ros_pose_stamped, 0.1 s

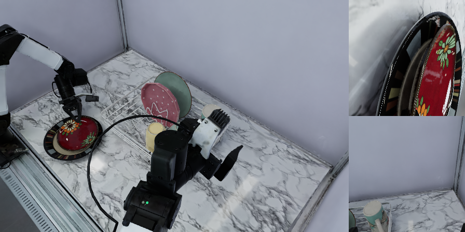R 324 -338 381, 99 1 -14, -1 -99 -16, 93. L 249 270 33, -25 -74 -62, -42 -50 76, 6. Camera -30 -529 865, 50 46 -73, 68 -73 0
right_pose: {position: {x: 0.3238, y: -0.3380, z: 0.3813}, orientation: {x: -0.751, y: 0.058, z: -0.655, w: 0.056}}
right_gripper: {position: 0.0930}
left_pose: {position: {x: 0.2486, y: 0.2704, z: 0.0331}, orientation: {x: 0.865, y: -0.249, z: -0.018, w: 0.436}}
left_gripper: {position: 0.0057}

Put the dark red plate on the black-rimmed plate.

left_pose: {position: {x: 0.2331, y: 0.2718, z: 0.0294}, orientation: {x: 0.859, y: -0.227, z: -0.056, w: 0.455}}
left_gripper: {position: 0.0000}
